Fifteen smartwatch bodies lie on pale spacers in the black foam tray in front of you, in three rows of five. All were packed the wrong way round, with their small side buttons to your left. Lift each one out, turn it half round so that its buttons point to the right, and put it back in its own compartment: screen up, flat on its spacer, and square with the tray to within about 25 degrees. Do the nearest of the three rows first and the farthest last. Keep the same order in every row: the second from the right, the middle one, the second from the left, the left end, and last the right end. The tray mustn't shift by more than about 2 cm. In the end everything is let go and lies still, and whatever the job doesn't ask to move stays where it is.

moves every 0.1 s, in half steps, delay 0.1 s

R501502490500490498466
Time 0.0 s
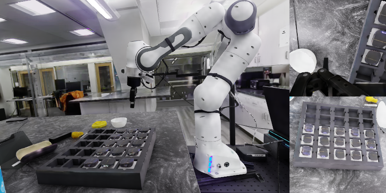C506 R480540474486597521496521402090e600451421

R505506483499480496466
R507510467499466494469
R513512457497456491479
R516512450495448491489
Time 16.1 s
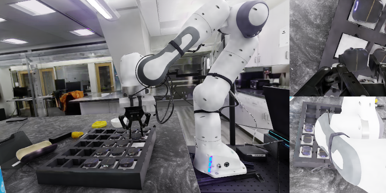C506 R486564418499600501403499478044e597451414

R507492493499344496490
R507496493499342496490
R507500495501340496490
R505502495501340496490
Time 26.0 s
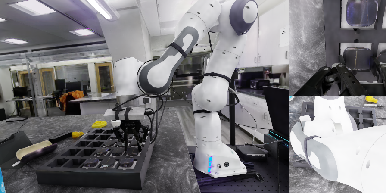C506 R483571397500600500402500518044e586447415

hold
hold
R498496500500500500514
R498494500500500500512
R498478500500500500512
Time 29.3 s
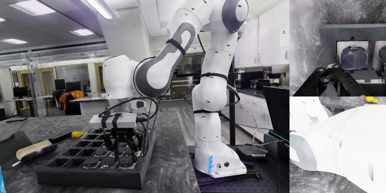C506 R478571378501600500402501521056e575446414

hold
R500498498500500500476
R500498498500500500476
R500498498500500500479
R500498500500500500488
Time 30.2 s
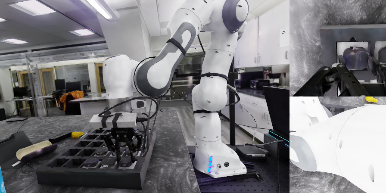C506 R478570378500600500402500520044e576446414

R509442493500420500490
R508458499500382500490
R510474503502358498490
R509486507503346496490
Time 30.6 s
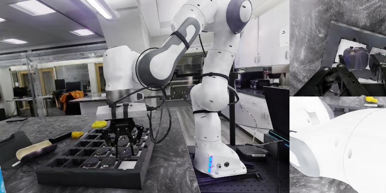C506 R478563376498600500402498483044e580446416

R509492507503340496490
R507496507501338496490
R507500505501336496490
R505502505501336496490
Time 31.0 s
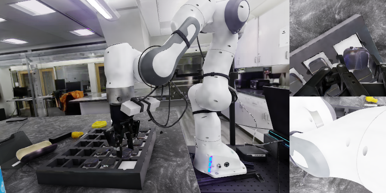C506 R479562376498600500443499418044e580446420

R503502505501334496490
R502502502501334496490
R500502502500334498490
R498502502500334498490
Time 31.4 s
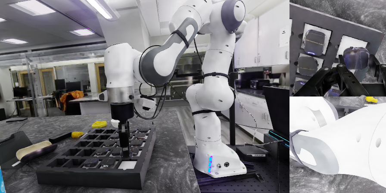C506 R479562377499600500520500402044e578445423

R498502502500334498490
R498502502500334498490
R498514502500366498490
R498524502498402498490
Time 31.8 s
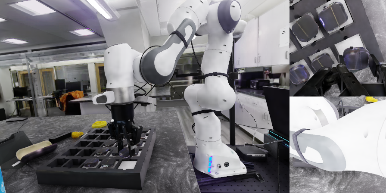C506 R480562377500600501585501447044e576445426

R496528501498434500490
R496530501498460500490
R496526501500476500490
R496524501500486500490
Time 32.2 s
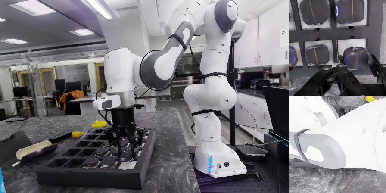C506 R480566377500600500597500476044e573445427

R494520501500490502490
R494520501498492502490
R493520503498492500490
R495514503498492500490
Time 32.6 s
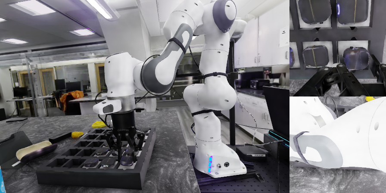C506 R480569376500600501598500478044e571445426

R496508501498494500490
R494502501498494502490
R494500501498494502490
R496500501498494502490
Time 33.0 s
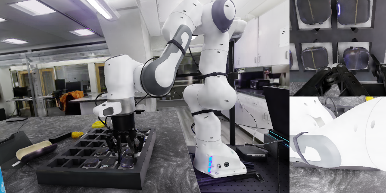C506 R480570377500600501598500479044e570445425

R496500501498494500490
hold
hold
hold
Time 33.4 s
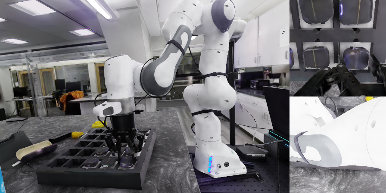C506 R479570377500600500598500481044e570445425

hold
hold
hold
R500498498500500500514
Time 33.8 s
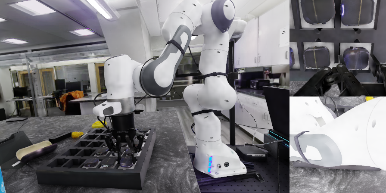C506 R479570377500600500598500482044e570445425

R500496498500500500512
R500478498500500500512
R500462498
R506450525
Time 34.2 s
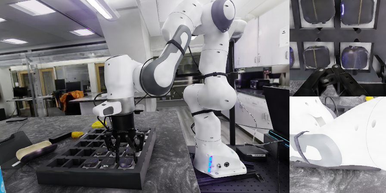C506 R479570377500600500598500482056e571445426

R514442555
R518450557
R521460574
R527472589
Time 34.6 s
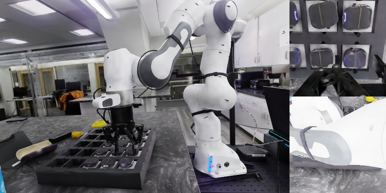C506 R479564381500600499598500482056e575445428

R531480604
R533484616
R535486619
R535488617
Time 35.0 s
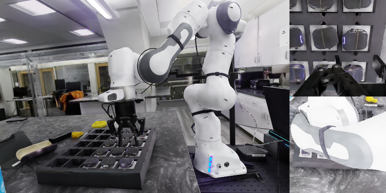C506 R481562393501600498598499482056e582446433

R535490615
R535492615
R533492614
R533492614
